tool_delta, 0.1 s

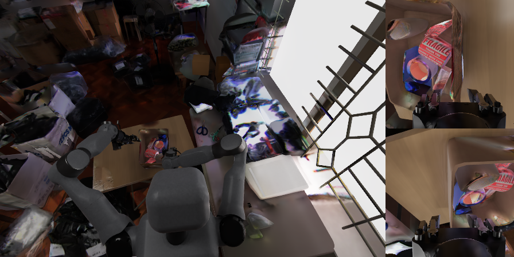R -187 1069 687, -17 65 74, -98 -14 -10, 51. L -423 1065 736, 24 89 38, -95 31 -11, 49. Camera 1223, -2 78 63, 100 2 0

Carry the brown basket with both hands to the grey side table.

R501500509500500500499 L499499509500499500501
